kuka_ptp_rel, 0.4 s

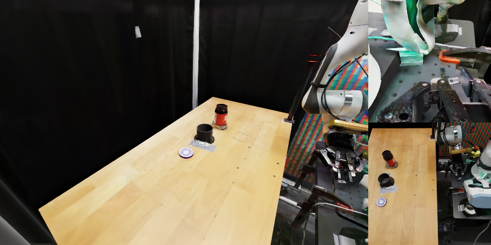R joints -18 25 -14 -161 50 116 -9, 150 52 39, -22 86 -46, 97 23 -2, 24. Camera 347 663 460, 55 -67 -50, -77 -64 0

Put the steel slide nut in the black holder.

PTP_REL {A1 3.60, A2 -8.95, A3 1.30, A4 7.21, A5 -6.48, A6 -2.86, A7 6.64}
GRIP(0.2)
